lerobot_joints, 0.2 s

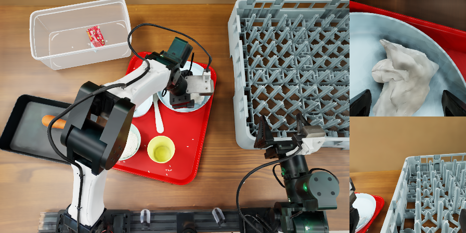R joints -2 0 0 -2 -5 5, 244 -239 193, 100 8 -5, 8 -99 -11, 94. L joints -27 127 88 -37 21 59, 377 -27 26, 3 -42 -91, -100 -1 -3, 65. Camera 61 27 789, 31 0 -95, -1 -100 0
{"right_j1.pos": -1.7, "right_j2.pos": 0.2, "right_j3.pos": 0.0, "right_j4.pos": -2.1, "right_j5.pos": -4.9, "right_j6.pos": 5.2, "right_grip.pos": 100, "left_j1.pos": -27.3, "left_j2.pos": 126.7, "left_j3.pos": 88.2, "left_j4.pos": -37.5, "left_j5.pos": 20.8, "left_j6.pos": 58.8, "left_grip.pos": 69}

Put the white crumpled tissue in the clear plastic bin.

{"right_j1.pos": -1.7, "right_j2.pos": 0.2, "right_j3.pos": 0.0, "right_j4.pos": -2.1, "right_j5.pos": -4.9, "right_j6.pos": 5.2, "right_grip.pos": 100, "left_j1.pos": -26.9, "left_j2.pos": 127.4, "left_j3.pos": 88.2, "left_j4.pos": -37.2, "left_j5.pos": 19.9, "left_j6.pos": 58.9, "left_grip.pos": 72}
